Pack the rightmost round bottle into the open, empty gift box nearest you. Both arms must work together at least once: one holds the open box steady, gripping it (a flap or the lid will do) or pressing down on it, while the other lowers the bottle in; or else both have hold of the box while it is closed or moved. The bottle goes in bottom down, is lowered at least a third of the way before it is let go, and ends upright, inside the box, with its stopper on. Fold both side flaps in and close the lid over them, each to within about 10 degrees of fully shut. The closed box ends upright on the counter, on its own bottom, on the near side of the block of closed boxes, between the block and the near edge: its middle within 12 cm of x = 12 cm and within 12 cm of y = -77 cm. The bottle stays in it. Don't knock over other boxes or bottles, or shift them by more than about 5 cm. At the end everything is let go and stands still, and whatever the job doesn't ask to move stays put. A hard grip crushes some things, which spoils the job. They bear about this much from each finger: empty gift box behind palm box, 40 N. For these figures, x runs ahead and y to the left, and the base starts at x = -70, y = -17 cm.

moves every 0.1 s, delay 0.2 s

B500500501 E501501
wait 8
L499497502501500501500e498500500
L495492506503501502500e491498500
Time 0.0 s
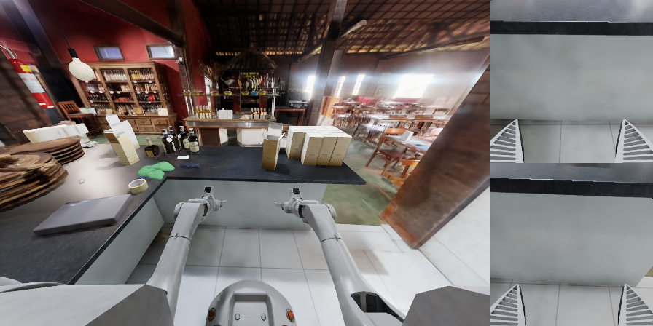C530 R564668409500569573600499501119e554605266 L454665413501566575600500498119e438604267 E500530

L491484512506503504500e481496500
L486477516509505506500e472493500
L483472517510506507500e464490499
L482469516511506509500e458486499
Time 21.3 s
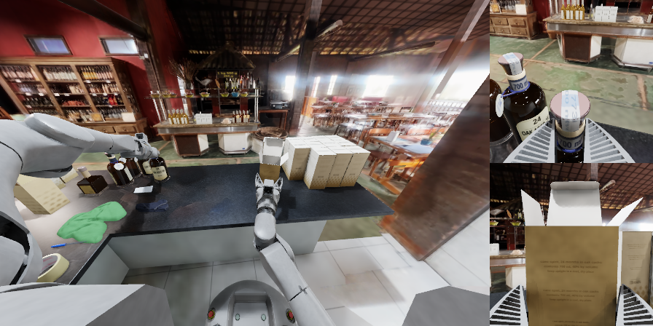C530 R530612405520501598598500480113e541607239 L349605458467552579593502537034e409521320 E500530

R511501482499494500500 L537446497503506499490
R512504482499494500500 L543445496504507499490
R510505484499495500500 L545444496504507499490
R506504490 L546446494503507499490
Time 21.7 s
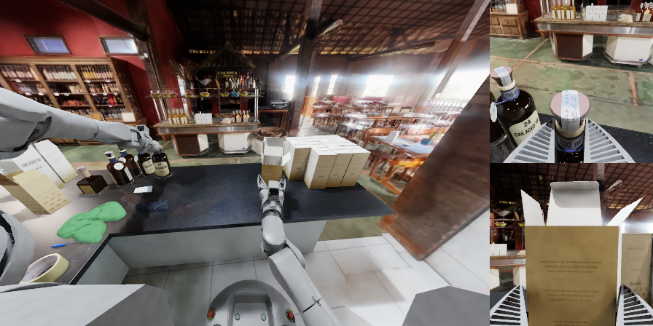C530 R532610400514501599599500486113e546607234 L360593454472553580595503531034e403507312 E500530

R503503495 L547446494503508499490
R502502499 L547447493503508499490
L546447493503508499490
L547449493503508499490
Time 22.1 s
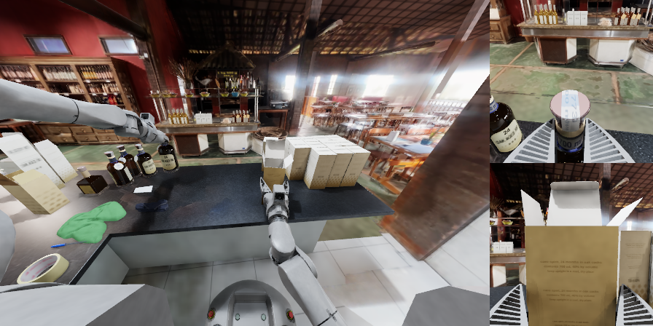C530 R534612396510502599599499490113e550607229 L378577450481553583598502522034e398495301 E500530

L547450493503507499490
L550456491502507500490
L554460490502508499490
L558464489502509499490
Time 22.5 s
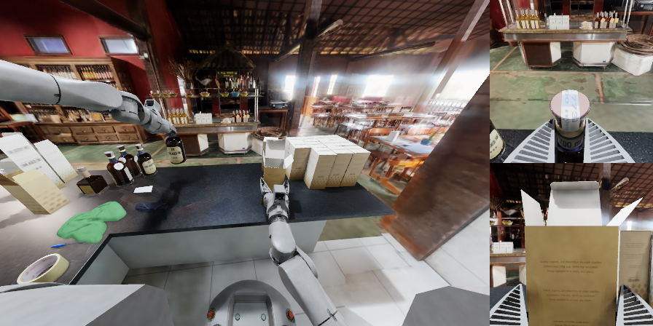C530 R534612396510502599599500490113e550607229 L398562445490553584599502511034e396487293 E500530

L559467489503508499490
L559469489502508499490
L560469488502508499490
L559469488502508500490
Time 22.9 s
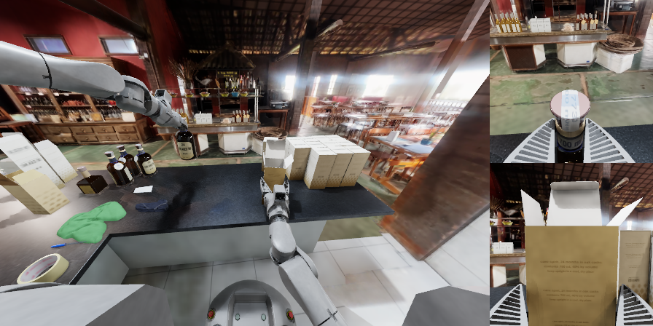C530 R534612396510502599599500490113e550607229 L417554440498553585600501501034e396482288 E500530

L559471488502508499490
L560471487502508499490
L559472487502508500490
L559472487502508500490
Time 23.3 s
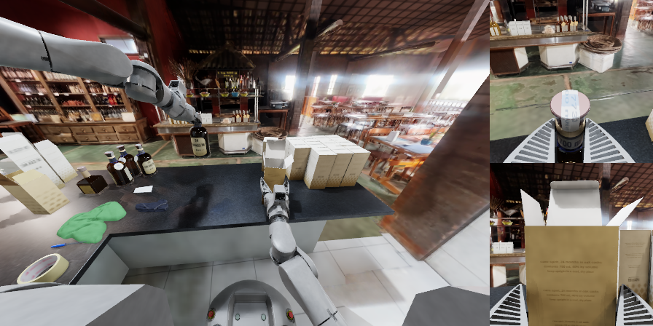C530 R534612396510502599599500490113e550607229 L439547435508552585600501491034e399477286 E500530

L559473487502508500490
L559473486501508499490
L559473486501508499490
L559473486502508500490
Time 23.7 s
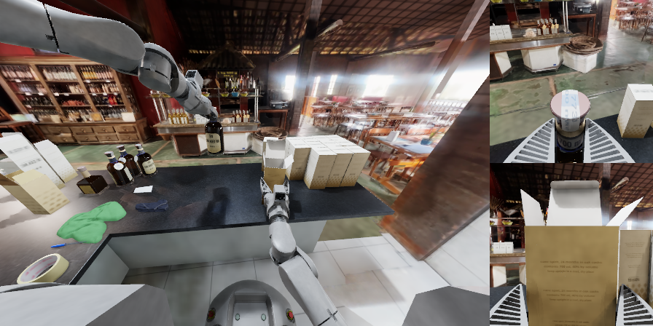C530 R534612396510502599599500490113e550607229 L464538428517552584598501479033e405472286 E500530

L559475486502508500490
L559476484501509500490
L558477482501510499490
L557481478501512499490
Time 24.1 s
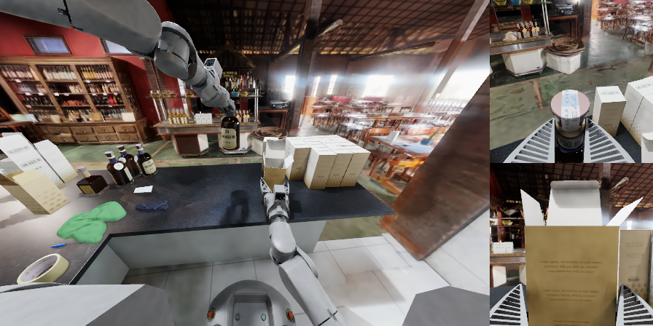C530 R534612396510502599599500490113e550607229 L487531422526552581595501469033e411467286 E500530

L557482475501513499490
L557486475501512499490
L557489478501511499490
L557493483501510499490
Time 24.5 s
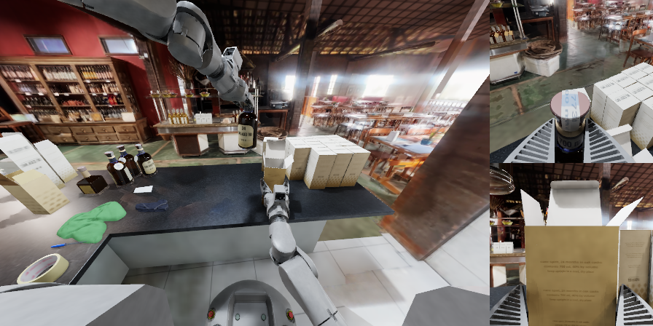C530 R534612396510502599599500490113e550607229 L508526413539552576589501454033e417463287 E500530

L558493486501509498490
L551496490501506498490
L545500490500505498490
L532507493500503499490
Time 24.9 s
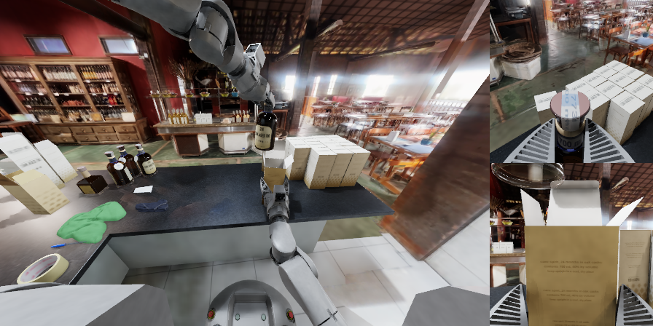C530 R534612396510502599599500490113e550607229 L528526407547552571583502444033e424462290 E500530

L523510496
L513515498
L509517497
L504515499
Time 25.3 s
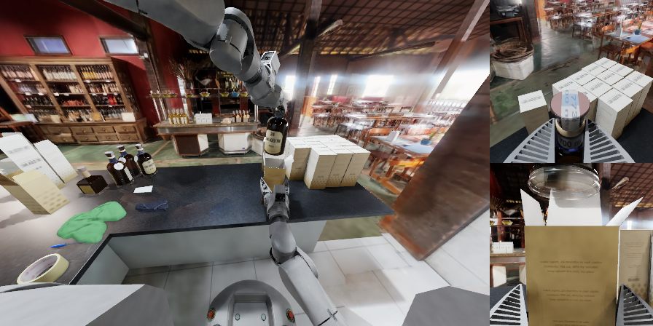C530 R534612396510502599599500490113e550607229 L536532405549552570582502442033e429462293 E500530

L503511500
L503504501
L503499501
L503494501
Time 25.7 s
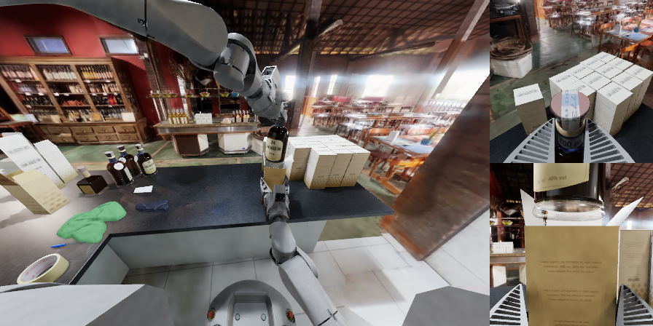C530 R534612396510502599599500490113e550607229 L537540404549553570581501442033e430464296 E500530

L503492501
L503491501
L503491501
L503493501
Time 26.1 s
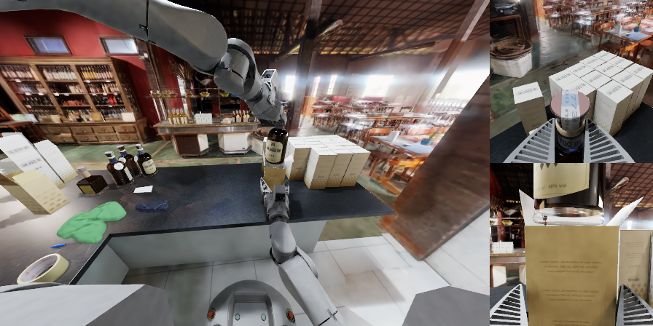C530 R534612396510502599599500490113e550607229 L537541405549552570581501442033e430465297 E500530

L502494500
L501496500
L501497499
L501497499
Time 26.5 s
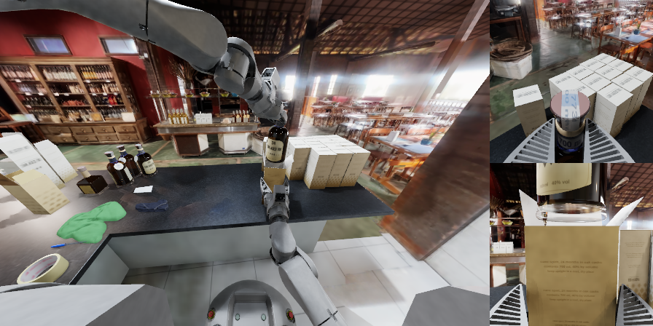C530 R534612396510502599599500490113e550607229 L537540405549552570581501442033e429465297 E500530

L501498499
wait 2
L501501499
L501503499
L501505499
L501507498
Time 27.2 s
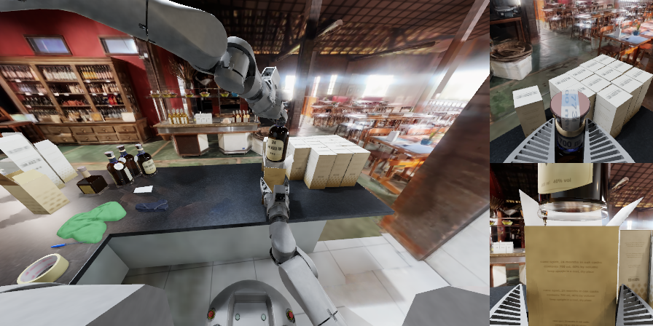C530 R534612396510502599599500490113e550607229 L537540405550551570581501442033e429465297 E500530

L500508498
L499507498
L498507499
L498508499
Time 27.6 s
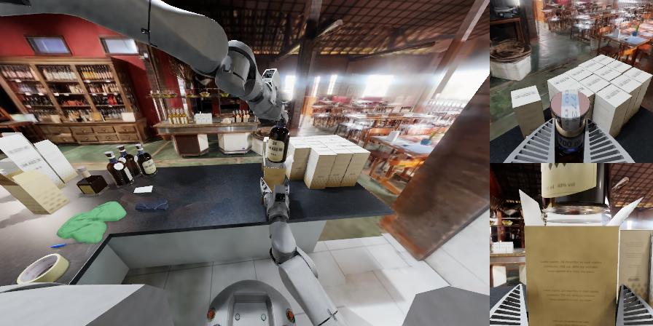C530 R534612396510502599599500490113e550607229 L538541405550551570581500442033e430466298 E500530

L498509499
L498508499
L498507499
L498508499
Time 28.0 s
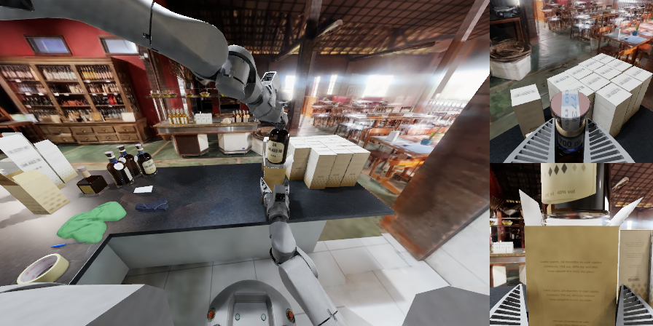C530 R534612396510502599599500490113e550607229 L538543405550551570581500442033e430466299 E500530

L499509499
L498508499
L498505498
L498503498
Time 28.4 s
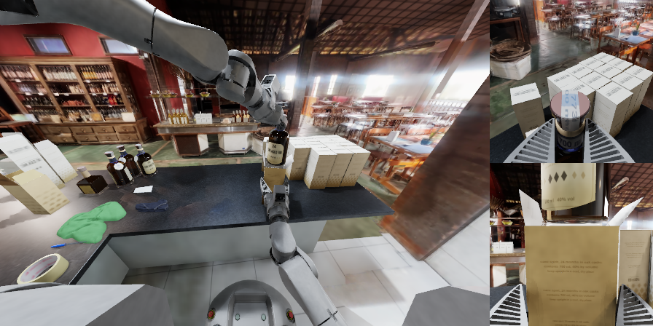C530 R534612396510502599599500490113e550607229 L538545405550551570581500442033e430467299 E500530

L498502499
L498502499
L498502499
L499502499
hold
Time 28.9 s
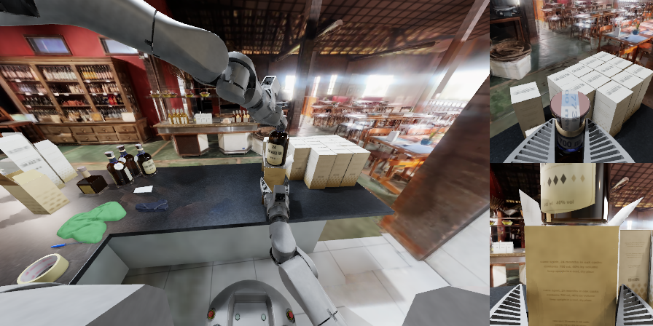C530 R534612396510502599599500490113e550607229 L538545405550551570581501442033e430467300 E500530

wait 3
L500507499501498500490
L500515499501496500490
L500529498500494500490
L500538498500492500490
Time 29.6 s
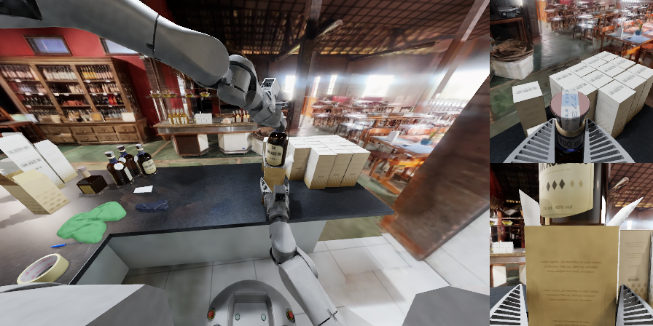C530 R534612396510502599599500490113e550607229 L537547405548551572583501444033e431468301 E500530

L500543498499491500490
L502543497499491500490
L502543497495491502490
L501545496491492503490
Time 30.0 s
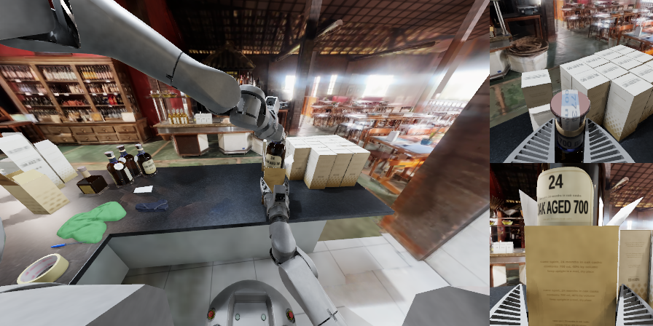C530 R534612396510502599599500490112e550607229 L537561406539550577589501454033e437472307 E500530

L502543497488493505490
L501545496486493506490e530509506
L502543496486494506490e530510506
L503542496486494506490
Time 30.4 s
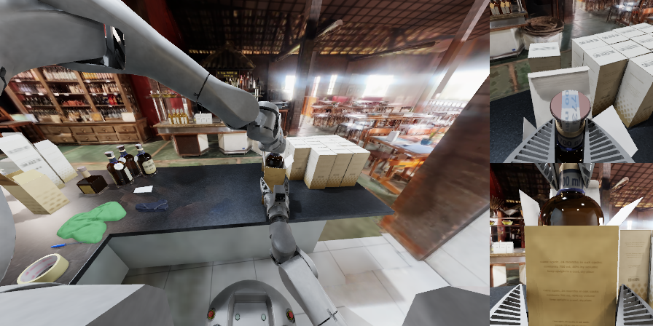C530 R534612396510502599599500490112e550607229 L536580406525564573595500467033e448478314 E500530

L503540495486495505490
L501539495486496505490
L501533495490498503490
L501527495494499502490e505519510
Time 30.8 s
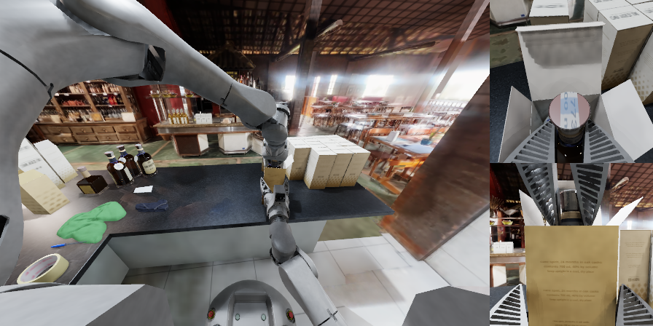C530 R534612396510502599599500490112e550607229 L536593406516576563597501474033e456483316 E500530

L501520495496500501490e499516509
L501515495
L501508495
L501503496
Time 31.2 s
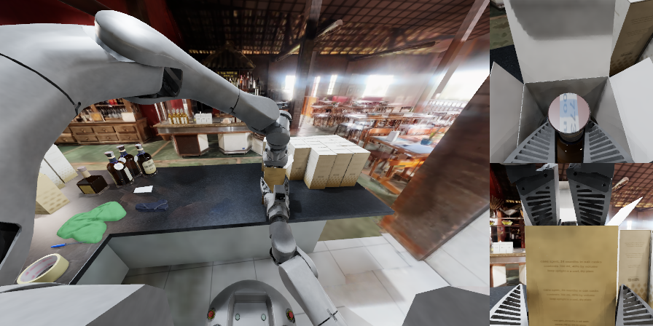C530 R534612396511502599599500489112e550607229 L536602406513580558597501476033e459489320 E500530

L501501496
L501501497
L501501497
L501501497
L501500497
L501500498
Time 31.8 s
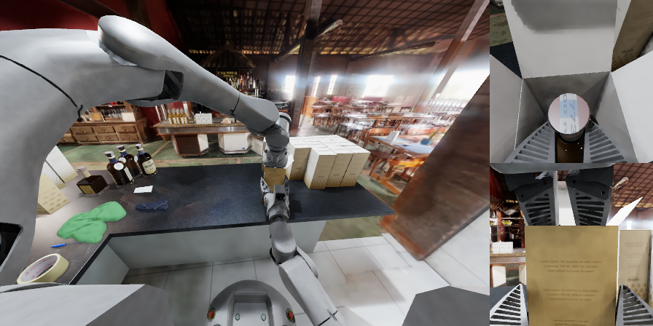C530 R534612396511502599599500489112e550607229 L536604406513581557597501476033e459490320 E500530

L501500498
L501500498
L501499498
L501502499
L501504499
L501504499
L501505499
L500500500
L500500500
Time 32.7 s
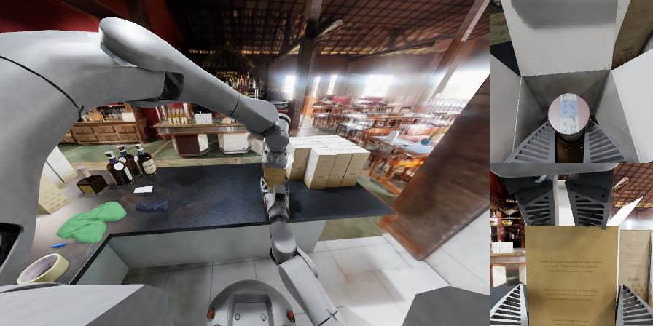C530 R534612396511502599599500489112e550607229 L536605406513581557597501476033e459490321 E500530

hold
hold
L500500499500500500514
L500500499500500500514
